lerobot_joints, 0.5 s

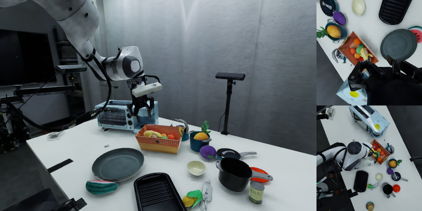R joints 2 16 13 -115 -11 137 -53, 611 142 228, 12 -3 -99, -96 26 -13, 66. Camera 110 -418 499, 71 65 -27, 66 -75 -5
{"j1.pos": 1.6, "j2.pos": 15.6, "j3.pos": 13.0, "j4.pos": -114.8, "j5.pos": -10.5, "j6.pos": 136.6, "j7.pos": -53.2, "grip.pos": 75}

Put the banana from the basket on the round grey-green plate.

{"j1.pos": 0.3, "j2.pos": 28.8, "j3.pos": 14.5, "j4.pos": -101.4, "j5.pos": -13.0, "j6.pos": 135.4, "j7.pos": -69.4, "grip.pos": 75}
